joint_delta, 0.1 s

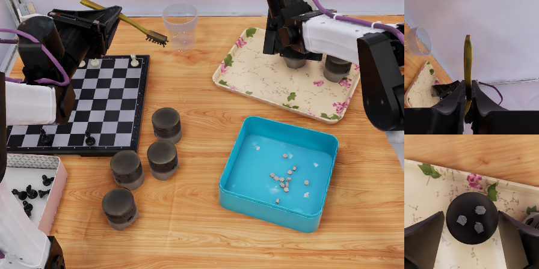R joints 25 139 111 -16 28 24, 581 -115 41, 77 -17 -61, -20 -98 2, 72. L joints 1 90 41 50 13 -81, 462 243 232, 98 -20 1, -4 -15 99, 7. Camera -245 9 765, 62 8 -78, 6 -100 -5

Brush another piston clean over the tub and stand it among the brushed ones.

R500500500500500500487 L500500500500500500493
